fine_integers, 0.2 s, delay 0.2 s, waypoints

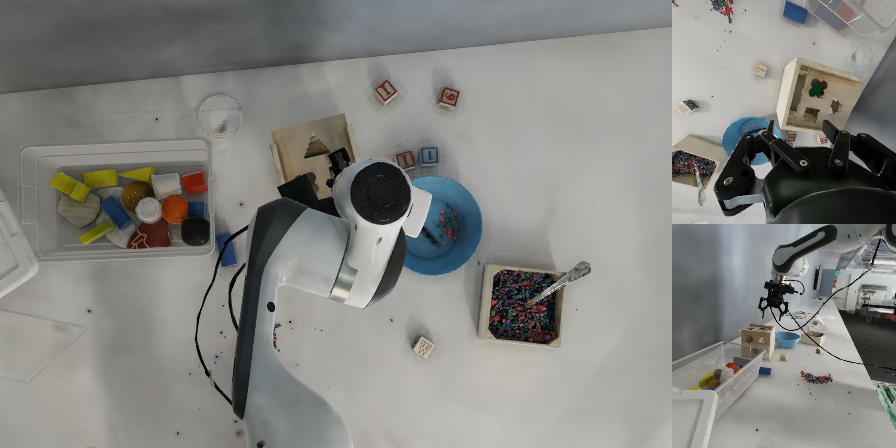R 631 -168 181, 11 6 -99, 92 37 12, 83. Camera 513 -136 1301, 7 0 -100, -9 -100 0
63133,-16847,18050,17288,25523,1680,8304

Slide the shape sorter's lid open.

65851,-14518,17135,18698,24090,1706,8365
